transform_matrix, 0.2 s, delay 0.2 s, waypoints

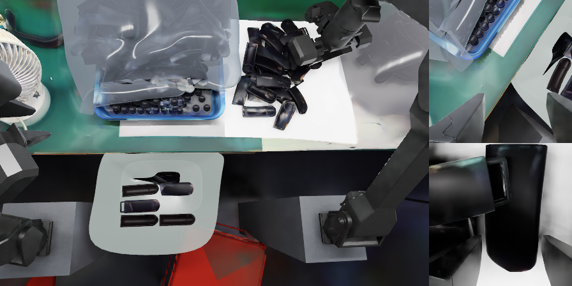R 402 -310 17, -3 0 -100, 32 -95 -1, 37. L 165 219 227, 25 -37 -90, -82 -57 1, 37. Camera 49 15 594, 23 -11 -97, -3 -99 10
right matrix: 0.948 0.316 -0.031 0.402 0.316 -0.949 -0.001 -0.310 -0.030 -0.009 -1.000 0.017; gripper: 0.037
left matrix: 0.517 -0.819 0.247 0.165 -0.731 -0.573 -0.370 0.219 0.445 0.011 -0.895 0.227; gripper: 0.037

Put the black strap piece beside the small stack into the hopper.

right matrix: 0.950 0.311 -0.032 0.402 0.311 -0.950 0.000 -0.310 -0.031 -0.010 -0.999 0.017; gripper: 0.036
left matrix: 0.514 -0.822 0.246 0.165 -0.734 -0.570 -0.370 0.219 0.444 0.010 -0.896 0.227; gripper: 0.038
